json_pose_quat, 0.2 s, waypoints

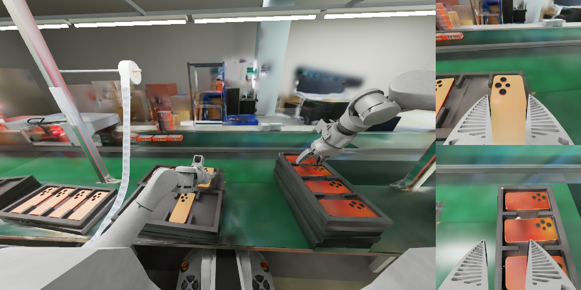R 300 -405 283, 48 -2 -88, -5 -100 0, 86. L 376 109 144, 79 -11 -61, -14 -99 -1, 78. Base. Camera -239 26 654, 89 1 -45, 0 -100 -1
{"right": {"position": [0.300, -0.405, 0.283], "rotation": [0.006, 0.969, -0.022, 0.246], "gripper": 0.086}, "left": {"position": [0.376, 0.109, 0.144], "rotation": [0.028, 0.895, -0.063, 0.441], "gripper": 0.078}, "base": [0.000, 0.000, 0.000]}

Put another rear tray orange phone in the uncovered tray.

{"right": {"gripper": 0.087}, "left": {"position": [0.316, 0.100, 0.140], "rotation": [0.033, 0.894, -0.064, 0.442], "gripper": 0.060}}
